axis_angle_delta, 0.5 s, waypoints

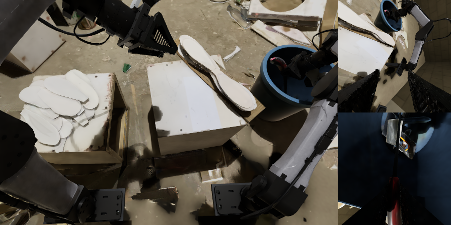R 479 -526 -67, 34 11 -94, -74 65 -19, 22. L 318 0 250, -14 -79 -60, -52 -46 72, 60. Camera 43 7 545, 39 -3 -92, -4 -100 2

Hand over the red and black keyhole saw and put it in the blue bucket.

right position: -0.5 0.6 0.0; rotation: 0.69 0.67 0.27 2.0; gripper: 0.0
left rotation: 0.15 -0.99 0.00 0.1; gripper: 6.0
